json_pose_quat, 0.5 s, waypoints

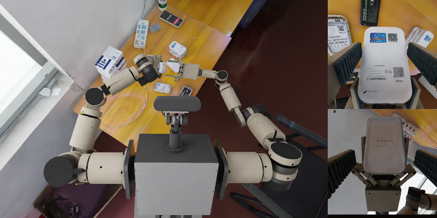R 554 20 162, 24 96 -16, -89 15 -43, 75. L 569 58 141, 36 -28 -89, 90 -15 41, 63. Camera -20 50 1215, 30 -1 -95, 0 -100 1
{"right": {"position": [0.554, 0.020, 0.162], "rotation": [0.587, -0.591, 0.479, 0.276], "gripper": 0.075}, "left": {"position": [0.569, 0.058, 0.141], "rotation": [0.228, 0.758, 0.609, 0.053], "gripper": 0.063}}

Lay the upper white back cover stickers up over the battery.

{"right": {"position": [0.557, -0.011, 0.151], "rotation": [0.593, -0.713, 0.357, 0.114]}, "left": {"gripper": 0.060}}
